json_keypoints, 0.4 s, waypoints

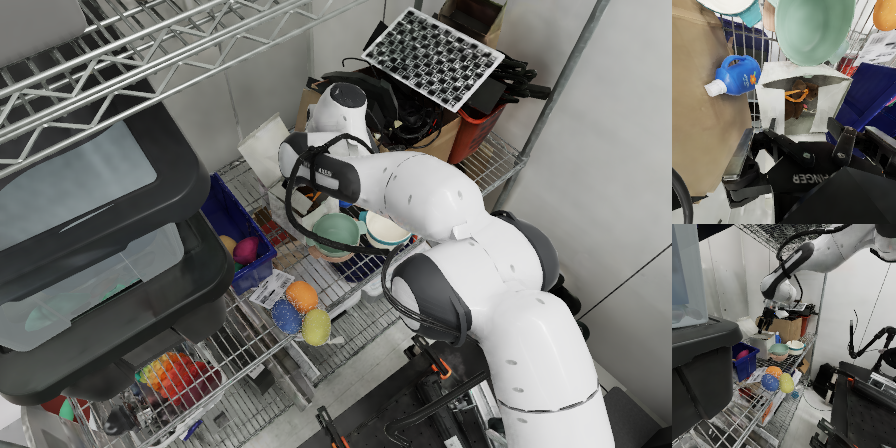R 816 -102 155, 28 16 -95, -28 96 8, 88. Camera 181 236 1098, 44 -30 -85, -56 -83 1
{"arm": {"points": [782.5, -121.5, 268.0, 831.5, -154.0, 150.1, 801.4, -50.1, 158.9]}}

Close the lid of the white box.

{"arm": {"points": [790.2, -90.1, 311.5, 858.2, -125.4, 204.3, 802.6, -32.7, 193.6]}}
